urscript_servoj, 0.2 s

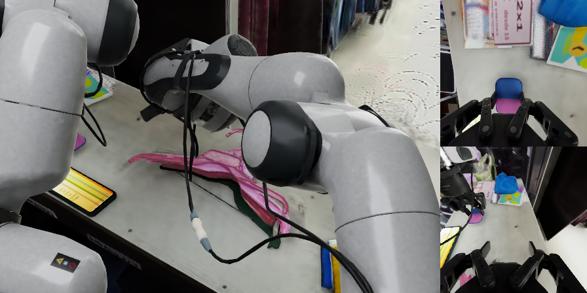R joints 27 64 24 -67 19 162 -57, 650 388 92, 22 66 -71, 95 -32 -1, 90. L joints 5 42 29 -105 -31 138 -24, 544 586 23, 2 0 -100, 97 -25 2, 56. Camera -291 -157 898, 70 29 -65, 38 -92 0
servoj([0.4701, 1.1156, 0.4171, -1.1630, 0.3396, 2.8354, -1.0021]) # right
rq_move(0) # right
servoj([0.0943, 0.7244, 0.5136, -1.8286, -0.5398, 2.4167, -0.4104]) # left
rq_move(95) # left

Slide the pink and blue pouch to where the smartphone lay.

servoj([0.1104, 0.7719, 0.5166, -1.7628, -0.5256, 2.3760, -0.4164]) # left
rq_move(208) # left
